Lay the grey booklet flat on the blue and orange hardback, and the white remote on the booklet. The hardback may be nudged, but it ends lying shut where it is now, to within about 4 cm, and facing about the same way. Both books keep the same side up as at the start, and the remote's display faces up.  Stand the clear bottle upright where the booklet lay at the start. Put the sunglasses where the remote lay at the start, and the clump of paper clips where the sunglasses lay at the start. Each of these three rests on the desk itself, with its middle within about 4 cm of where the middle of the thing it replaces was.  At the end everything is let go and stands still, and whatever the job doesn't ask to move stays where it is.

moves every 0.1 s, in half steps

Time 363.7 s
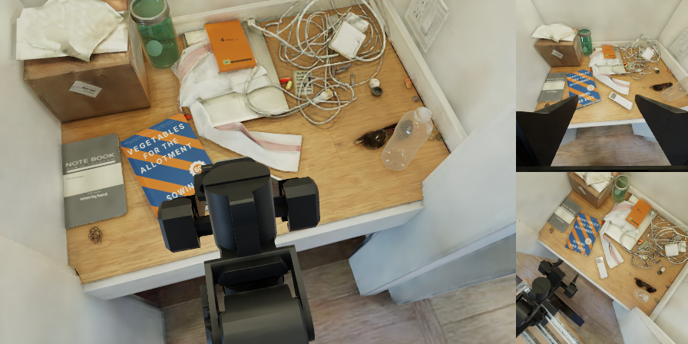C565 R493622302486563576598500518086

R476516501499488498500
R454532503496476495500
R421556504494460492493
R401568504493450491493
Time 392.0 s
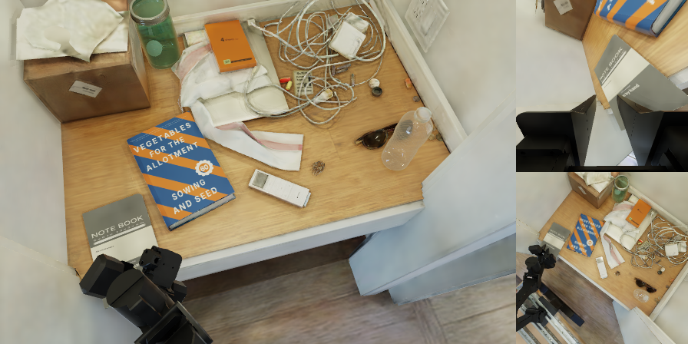C565 R436678282439553559554582482032

R544502440476558544505
R536530443478552540507
R529558446483546537500
R514562466491526520500
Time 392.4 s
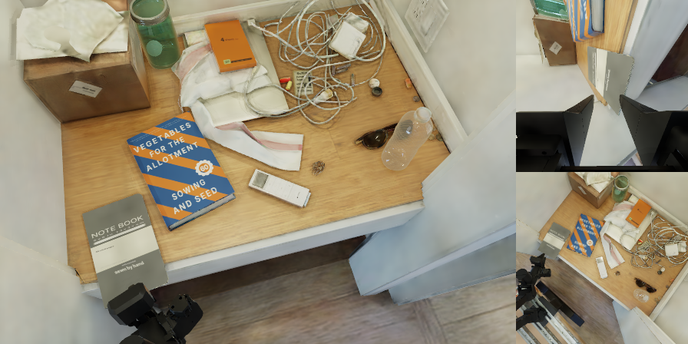C565 R443685272449546572521588458038

R503554488496510508500
R498532497
R500514497
R500504500
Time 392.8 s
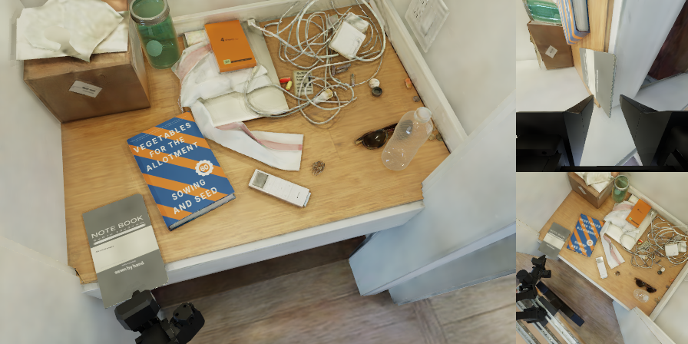C565 R443690271450546573519588457038

R502502499
hold
hold
hold
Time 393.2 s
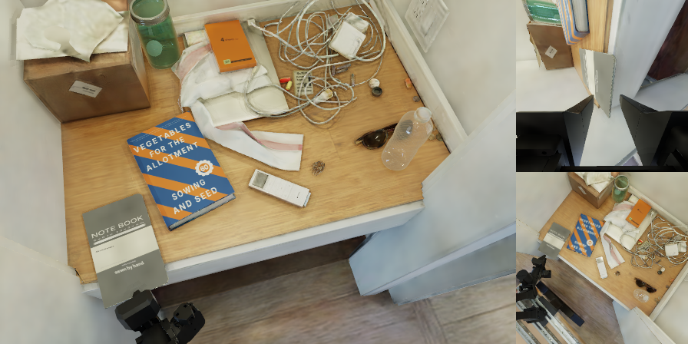C565 R443690271450546573519588457038

hold
R484510512501500502500
R470520526502500503500
R469522538504500505500
R475522543505500503500
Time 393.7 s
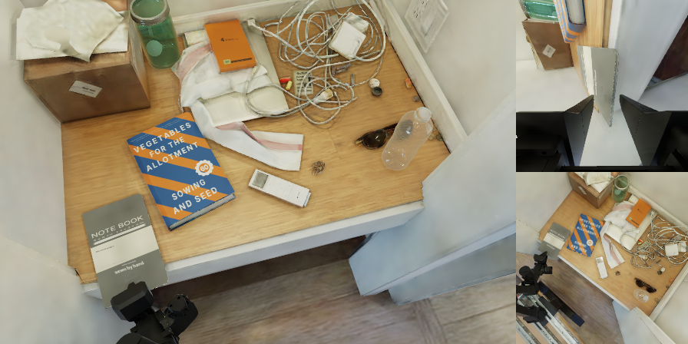C565 R438694276449544574517589458038

R485496532509500505488
R491470520513500507488
R496454511515500506484
R498448507515500506493
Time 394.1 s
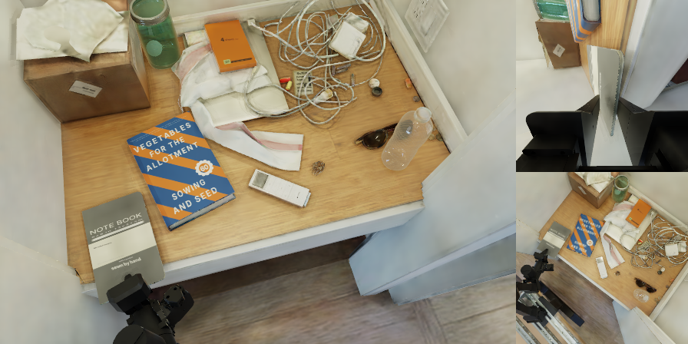C565 R436689280447536577514593466015

R498448504515500506486
R498454504512500506500
R500472503508500504492
R500492500
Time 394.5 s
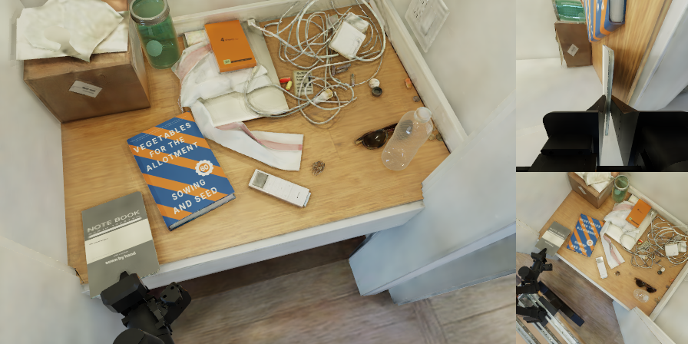C565 R436681281446528579510596473004

R502500499
R500500500
hold
R500472500
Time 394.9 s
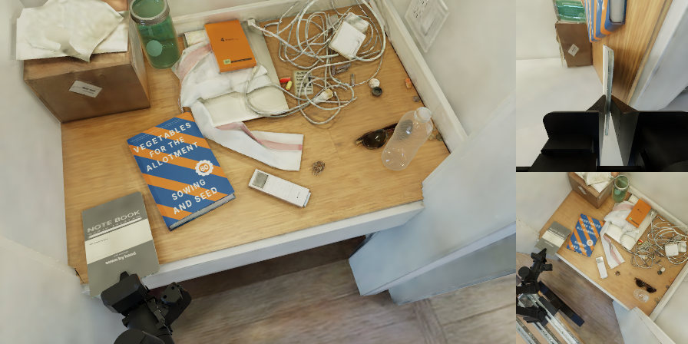C565 R436680281446528579510596473003

R502444499
R502434499
R500436500
R500462500
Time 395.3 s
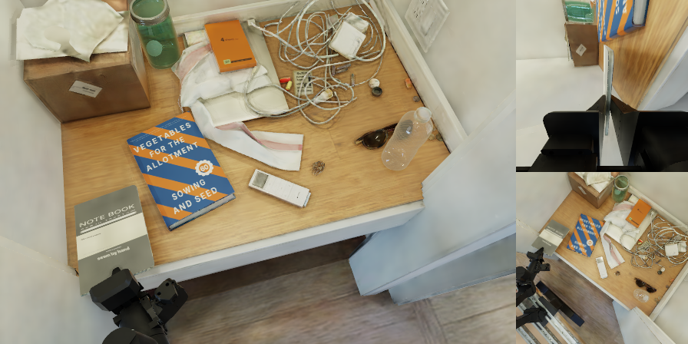C565 R436670281446529579511596473003

R500486500
hold
hold
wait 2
R514498517
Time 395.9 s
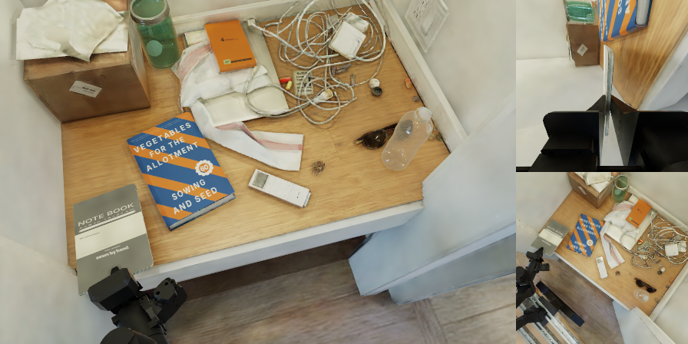C565 R437669281446529579511596473003

R526498536
R544496562502498499497
R554496577502496499497
R563496588503494500497
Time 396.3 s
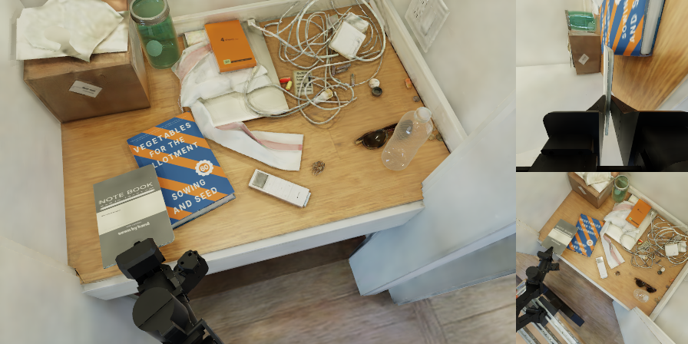C565 R446668294445529579511596473003

R563496593503494500497
R569496596503494500497
R566494596503494500497
R561502587
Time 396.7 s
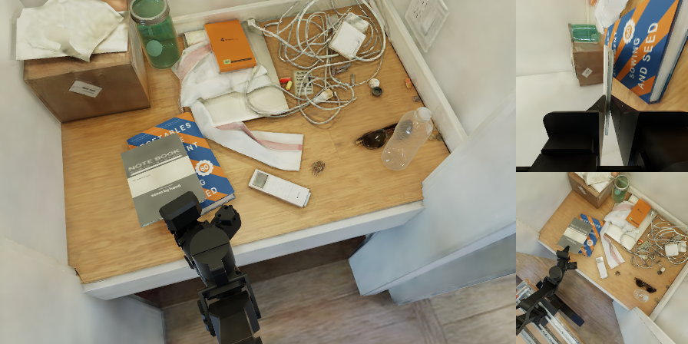C565 R459668313442527577511596474003

R554504577502496499497
R532522546
R513536520
R501524504500500500514
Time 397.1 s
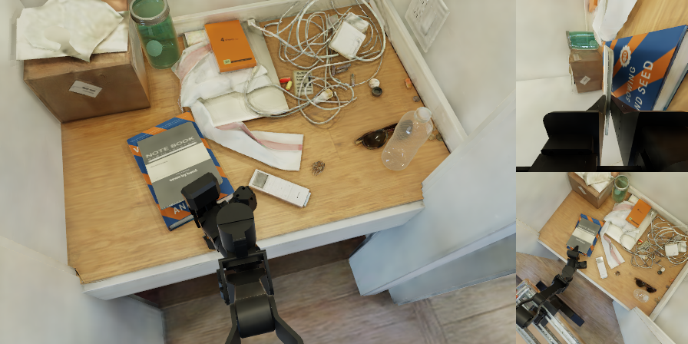C565 R465673321441528576512596475004

R502506503501500502507
R500498503501500502506
R498500501500500500494
R500500500500500500505
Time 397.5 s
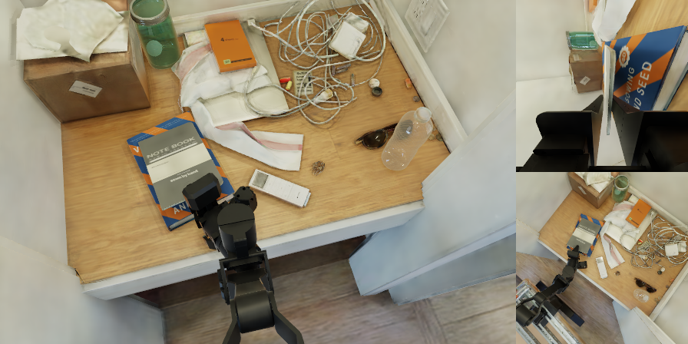C565 R465673322441527576511596475011

hold
hold
hold
R500510500489500493506
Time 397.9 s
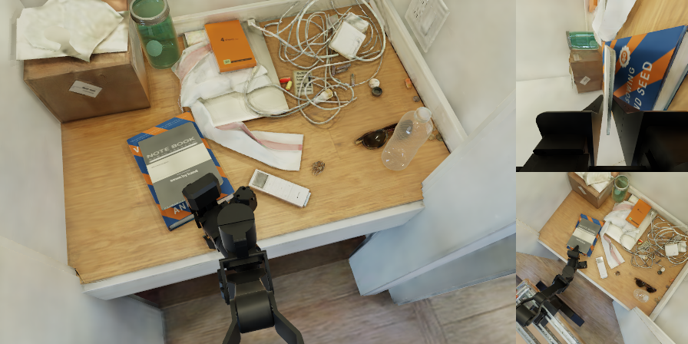C565 R465673322441528576512596474012

R502522499478500489506
R502528499472500484511
R502530499469500484507
R502528493473500486509
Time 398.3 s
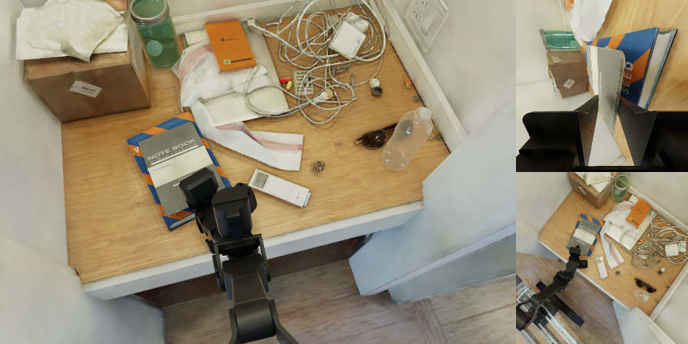C565 R466680321445548569521587456024

R506522488478500489500
R511514476488500494500
R514508469
R517506466
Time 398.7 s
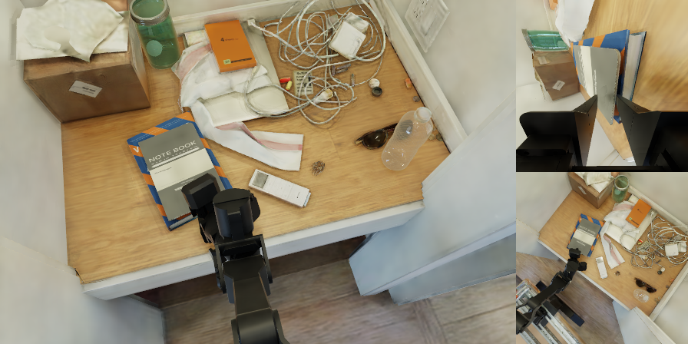C565 R468682317448555565524583449027

R515504468
R508502481
R503502495
hold
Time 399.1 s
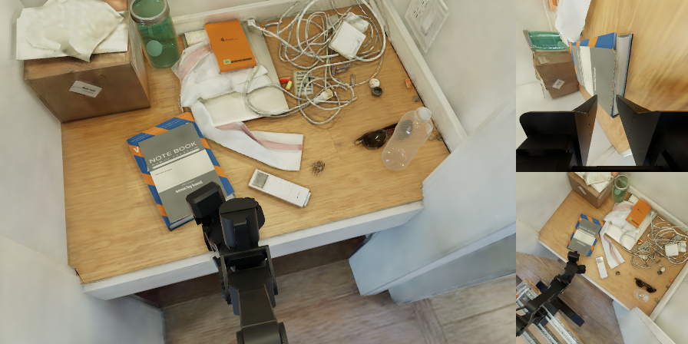C565 R470682313447555565524583450027

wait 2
R503474495502496499500
R508448488502494496500
R518440491511486481500
R523448497518478468500
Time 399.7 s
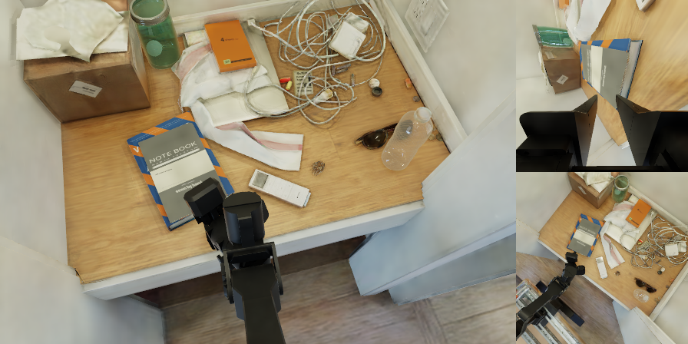C565 R472674312447556564534583455027

R524462501519472459505
R521474504518470458505
R519484505516466456505
R521490507515464455500
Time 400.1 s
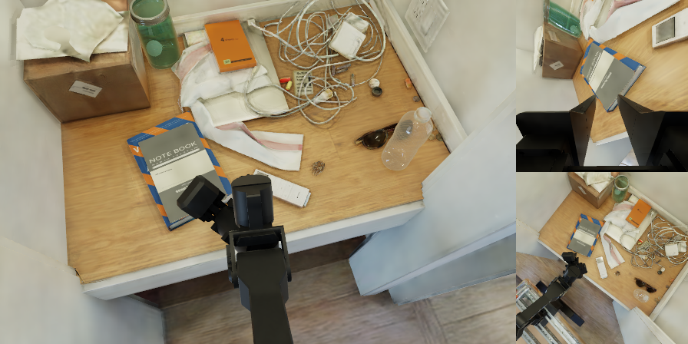C565 R477669312450563559565572477032

R523492510512460454500
R525496508509456454500
R527496509509450454507
R530498509509446454507
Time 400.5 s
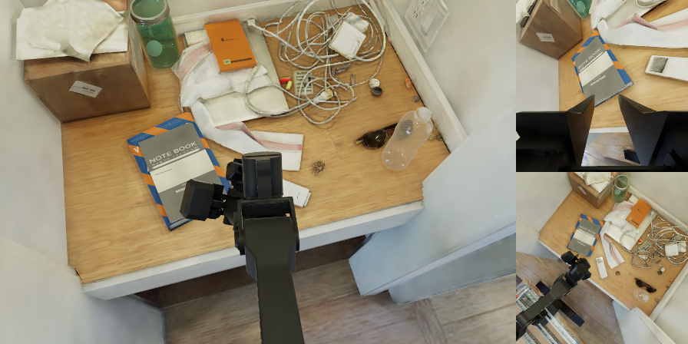C565 R481668314454573551585552503036

R537500511510436451508
R544500514510428451500
R558502518513410452510
R567504520513394452507
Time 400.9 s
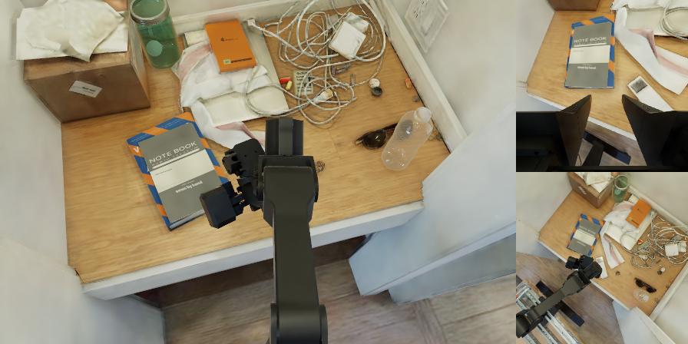C565 R492668318458586530579518559048

R594512528513396459516
R613518536515406468511
R615530539511448481515
R605538536505480491508
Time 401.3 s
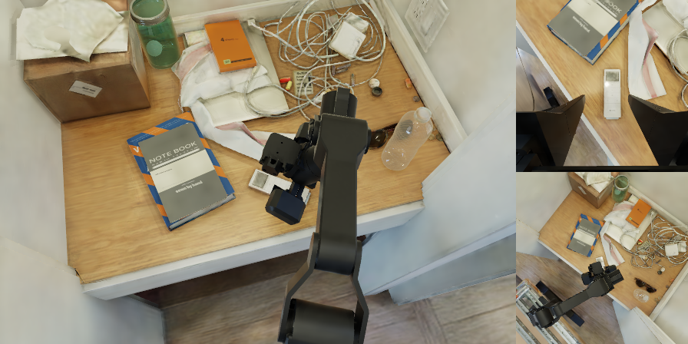C565 R514673325462591516539500592069

R556548525499498498507
R514554514
R494534505
R498512501
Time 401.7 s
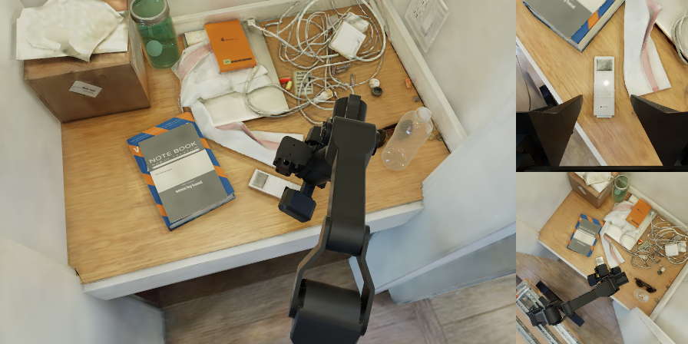C565 R518681327462591515539501592072

hold
hold
hold
hold
R494518502
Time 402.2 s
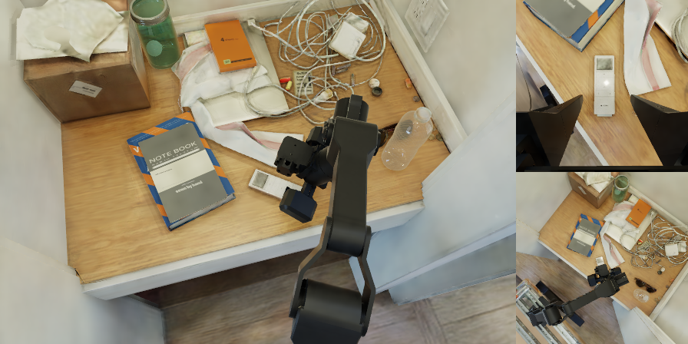C565 R518681327462591516539500592072

R491538505
R485554504
R485562504
R488550504
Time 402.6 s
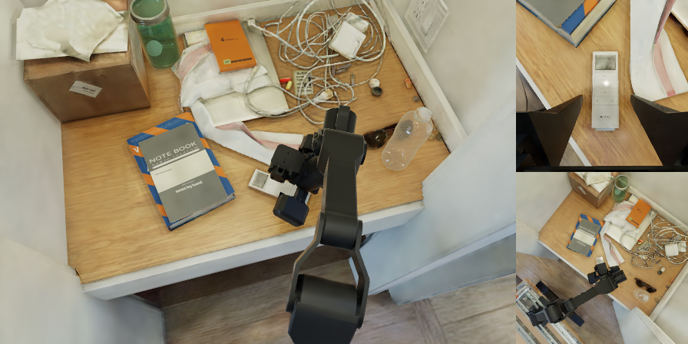C565 R515691328462591516539500592072

R491536505
R495516504500502500495
R497506500500502500495
R499502498500500500490
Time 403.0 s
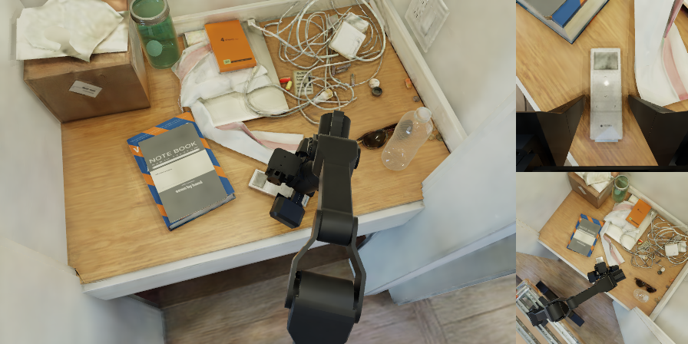C565 R515695329462591516540500592064

R502502499500500500490
R502500499499500498490
R499500498500500500490
R500500500500500500490
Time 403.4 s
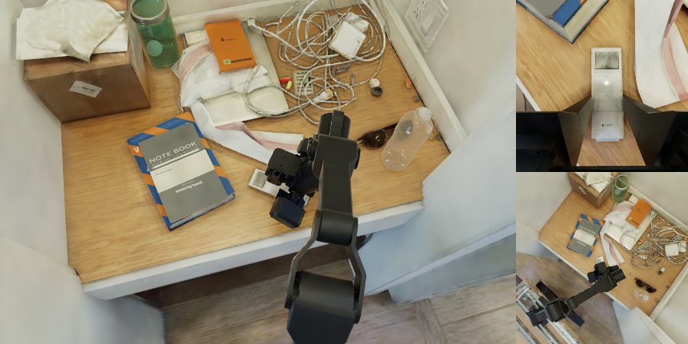C565 R515695329462591516540500592043

R500502500500500500490
R501500502500500500495
R500500500500500500495
R500482500500500500490
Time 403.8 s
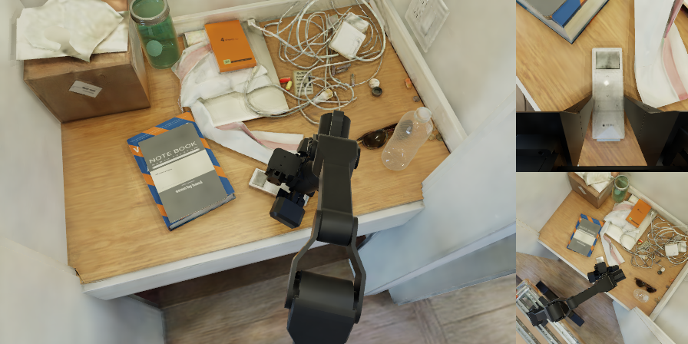C565 R515694329462591516540500592042

R499466498500500500495
R502446499500500500495
R500438497500500500495
R499446498500500500505
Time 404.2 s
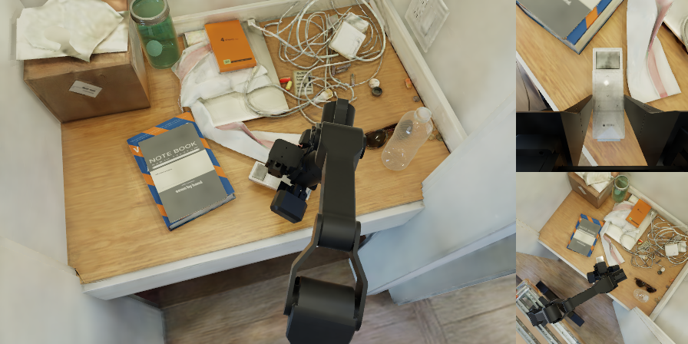C565 R515686329462591516540501592041

R500456500
R499478498
R500492500
hold
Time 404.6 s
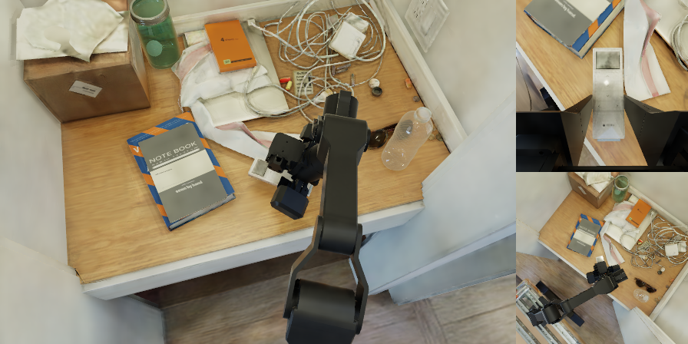C565 R515680329462591516540501592041

hold
R476498501500508500500
R450498504500518500500
R415496509501532502500
R395494512501540502500
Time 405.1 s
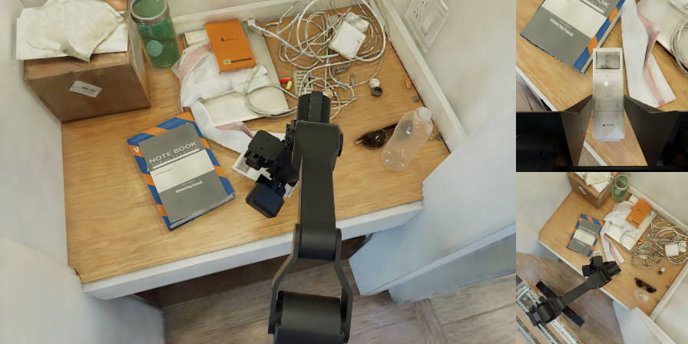C565 R503680330465591521553500585041

R379494512500546503500
R373492514500548503500
R372492512501548502500
R372492512501548502500
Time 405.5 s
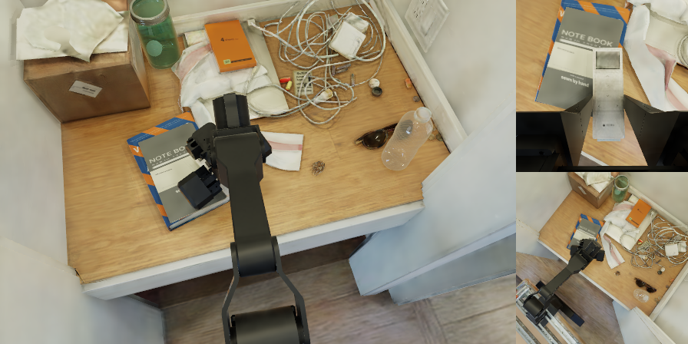C565 R477679332474591532578500562041

R386502514501544502500
R397512515500540503500
R440532515498524501500
R473542511500510500500
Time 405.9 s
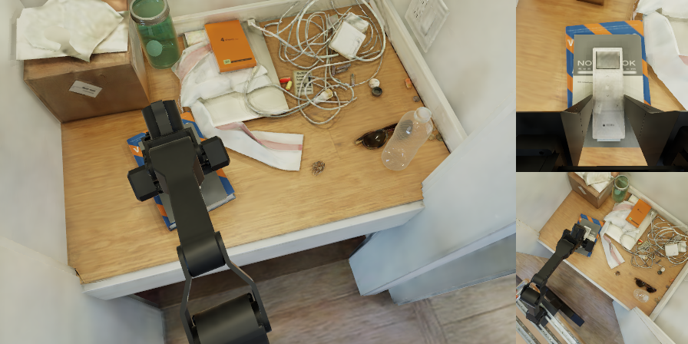C565 R460682334481591536590501543041

R498530507500502500522
R498510501500500500522
R500500500500500500514
hold
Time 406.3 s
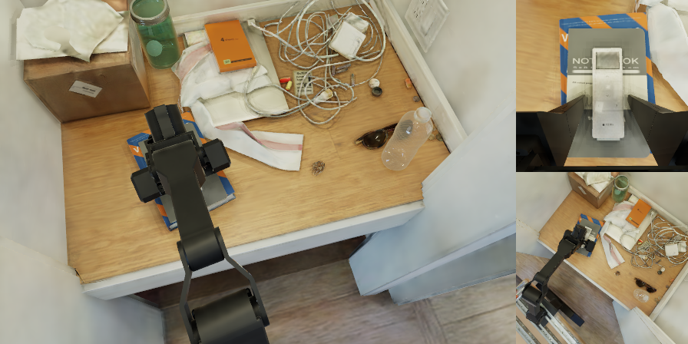C565 R460686335482591536590500543064

hold
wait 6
R503472498
R505444493
R542424495512510498500
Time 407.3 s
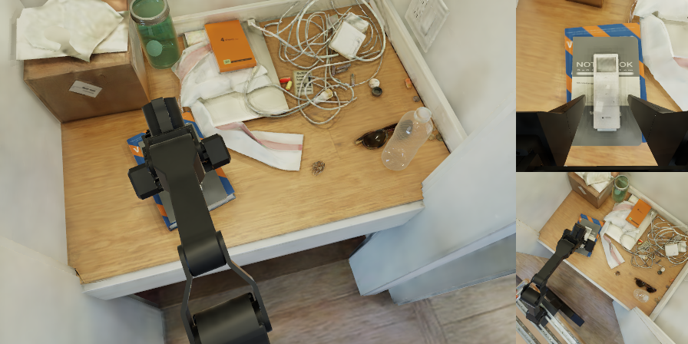C565 R461678334482591538590500543064

R576420496523518497500
R613442504535528495500
R631462508540534496500
R639474507542538495500
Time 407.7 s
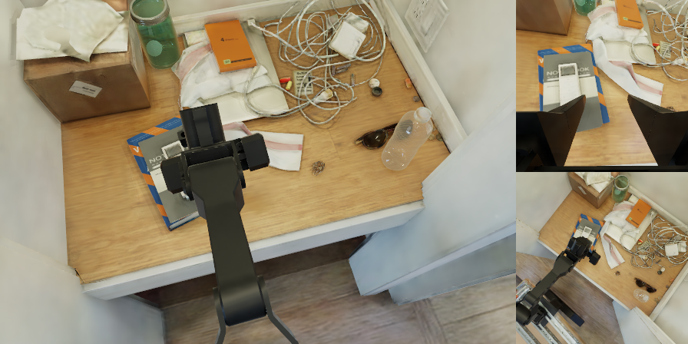C565 R480668335492581558596491527064

R640474509542538495500
R637472508542536495500
R637472508542536495500
R639472507542536495495
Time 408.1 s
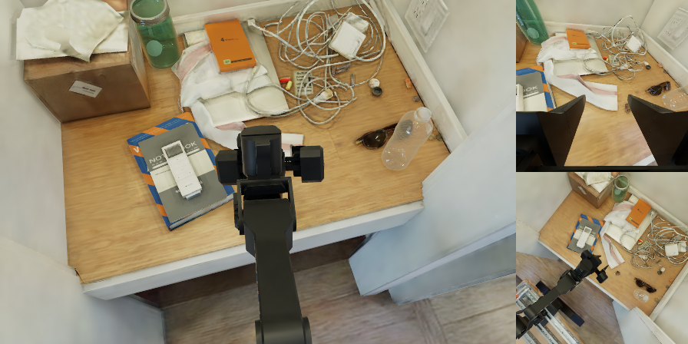C565 R509662338512561578599484497064

R637470508543536494495
R636470507543536494500
R637468506545536495500
R637470506543536496500
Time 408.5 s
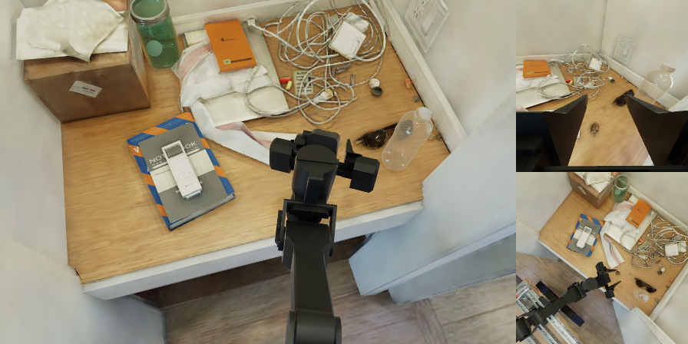C565 R540655341538531587592487464058

R637470506542536495500
R632472505540536496500
R627470506539534494500
R596476505530526496500
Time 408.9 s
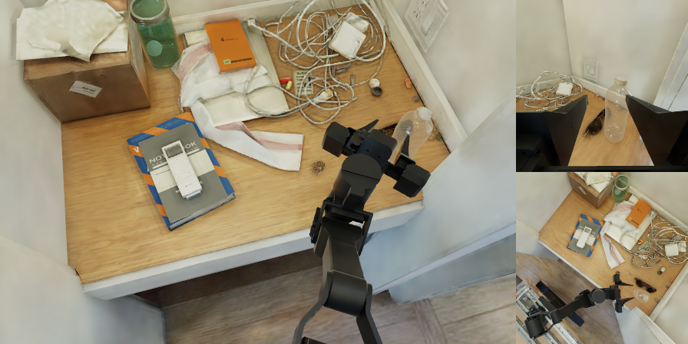C565 R566649342559506580580497441058

R571484502522518498500
R534494501512508498500
R511500501
hold
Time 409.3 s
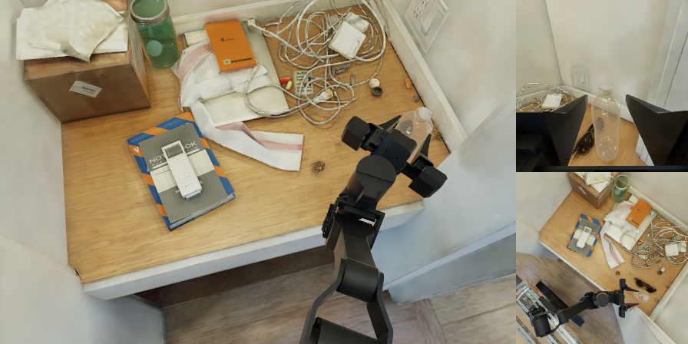C565 R573648342564499577577501436058

hold
hold
hold
R512502511
R524502524
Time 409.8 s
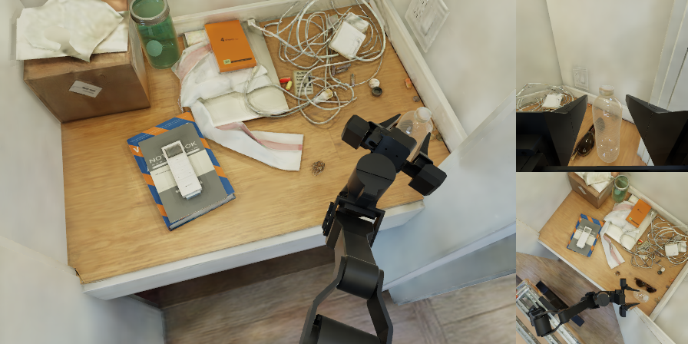C565 R573648343564499577577501436058

R529498530
R526498530
R523498525
R517500522
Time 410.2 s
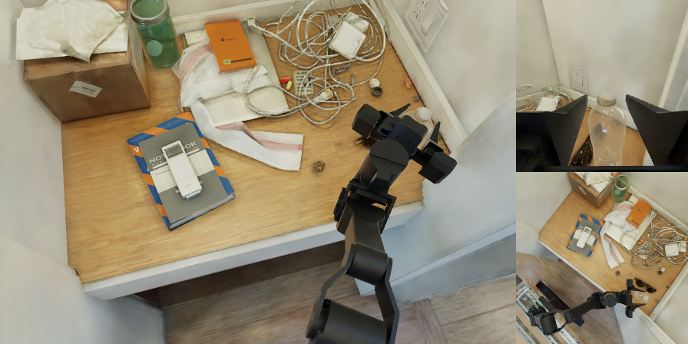C565 R579648350564500577577501436058

R510500513500500500495
R502500503500500500495
R500500500500500500490
R500500500500500500490
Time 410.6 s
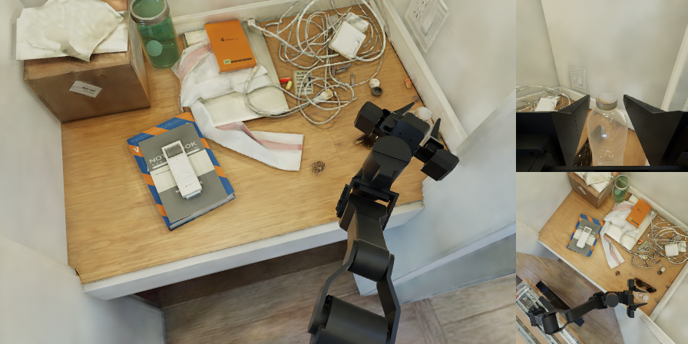C565 R580648351564500577577501436045

R500498500500500500490
R500500500500500500490
R500500500500500500495
R500498500500500500490
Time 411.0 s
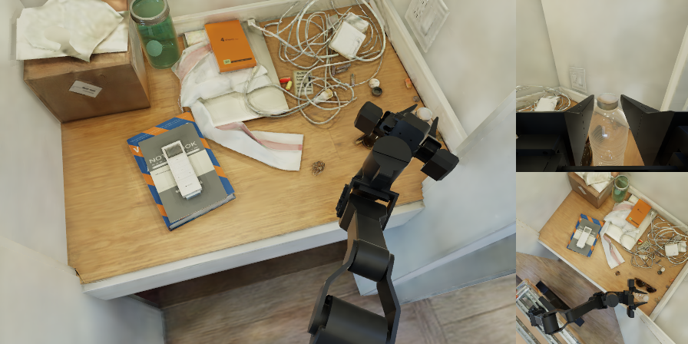C565 R580648351564500577577501436038

R500500500500500500490
R500500500500500500495
R500500500500500500490
R500498500500500500495
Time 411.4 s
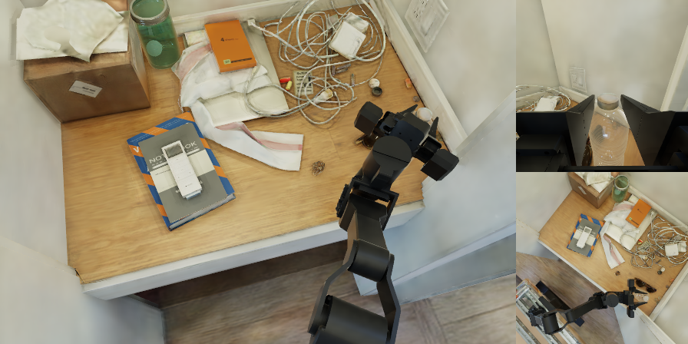C565 R580648351564500577577501436036

R500500500500500500495
R495484494500500500495
R491470489500500500505
R490462487
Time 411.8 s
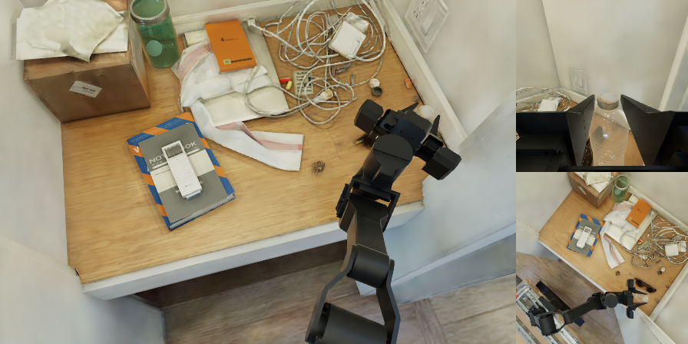C565 R579644349564500577577501436036

R490464487
R495482491
R500494497
R500502500
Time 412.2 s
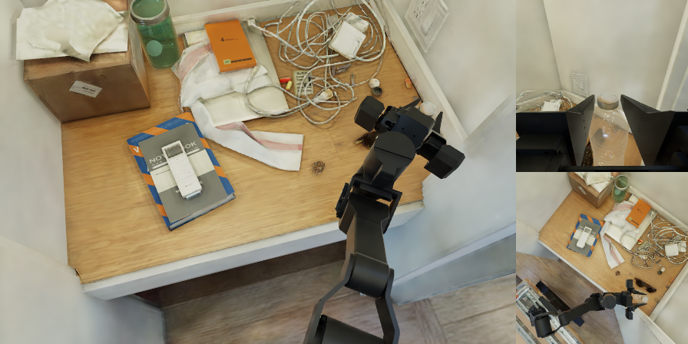C565 R578641348564500577577501436036

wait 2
R488488484
R472472468
R436460459500494500500
R411458456500486500500
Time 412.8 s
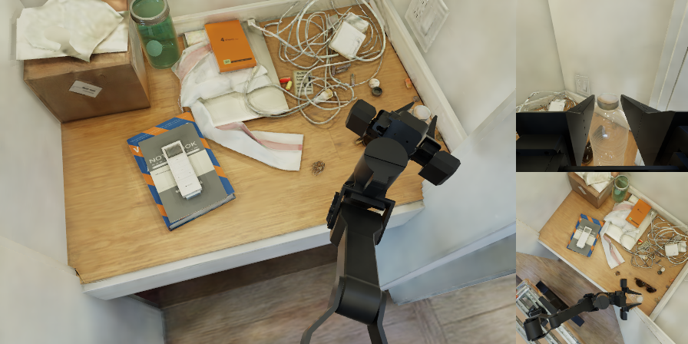C565 R570635342562500579579501438036

R385474471498476501500
R375488487500470500500
R367500496500464500500
R365500497500464500500
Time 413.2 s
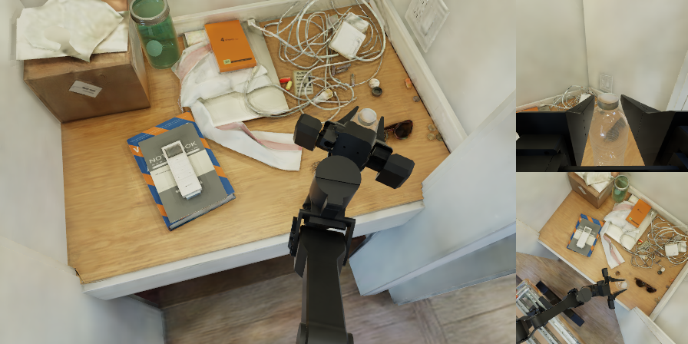C565 R544632339544500590590501456036

R368498498500464500500
R367498496500464500500
R367500496500464500500
R367498496500466500500
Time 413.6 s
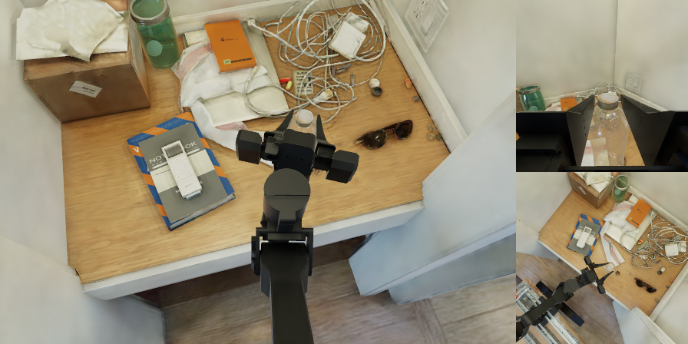C565 R517632339520500598598501480036

R367498496500464500500
R367498496500464500500
R365496497502464499500
R367496496503464500500
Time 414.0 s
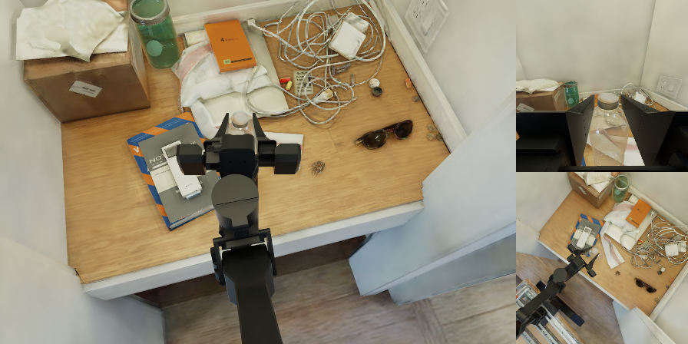C565 R493631338499500600600501501036

R367498496500464500500
R367496496500464500500
R367496496500464500500
R365496497500464500500
